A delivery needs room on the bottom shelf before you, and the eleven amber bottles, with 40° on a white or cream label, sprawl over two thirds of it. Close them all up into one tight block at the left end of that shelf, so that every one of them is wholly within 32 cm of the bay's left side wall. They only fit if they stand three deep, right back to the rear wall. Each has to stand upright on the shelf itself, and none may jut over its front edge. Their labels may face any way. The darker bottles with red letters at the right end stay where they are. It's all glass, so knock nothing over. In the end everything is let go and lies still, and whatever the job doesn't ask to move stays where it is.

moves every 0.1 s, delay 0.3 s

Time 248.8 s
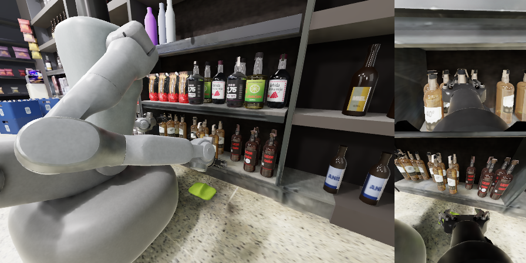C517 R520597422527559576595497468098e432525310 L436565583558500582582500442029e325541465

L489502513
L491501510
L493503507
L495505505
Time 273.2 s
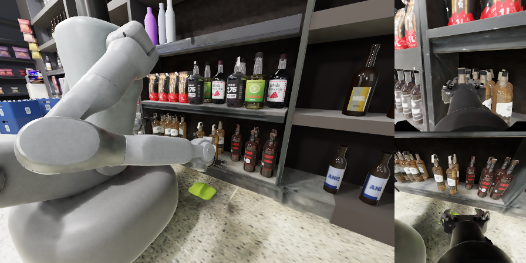C517 R520597422527559576595497468098e432525310 L399565588527501596596499473029e312535461

L490502507
L494503504
L496507502
L497507502
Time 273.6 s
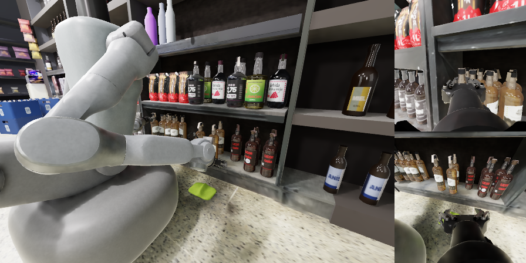C517 R520597422527559576595497468098e432525310 L396566591524501597597499476029e313535462

L498507501
L498508501
L498508500
L498506500
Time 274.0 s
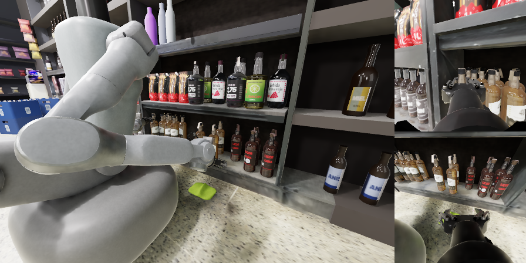C517 R520597422527559576595497468098e432525310 L395567592524501597597499476029e313536462

L499503500
L499502501
L499502501
L498502500
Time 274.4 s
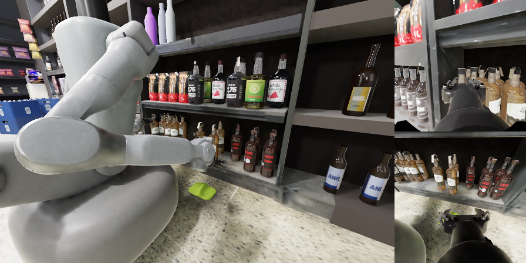C517 R520597422527559576595497468098e432525310 L395569592524501597597499476029e314536462

hold
hold
hold
hold
